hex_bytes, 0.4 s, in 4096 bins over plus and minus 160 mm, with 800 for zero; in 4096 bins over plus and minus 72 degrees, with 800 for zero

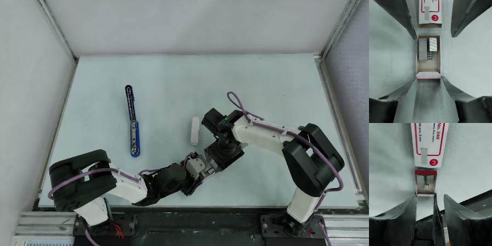R 69 906 366, -6 100 0, 61 3 -79, 42. L 9 940 334, 70 53 49, 57 0 -82, 35. Camera 961, -3 86 51, 100 4 0

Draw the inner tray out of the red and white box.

7EA8178B17FC7F28099EB7F97FF7FF800800800A0A
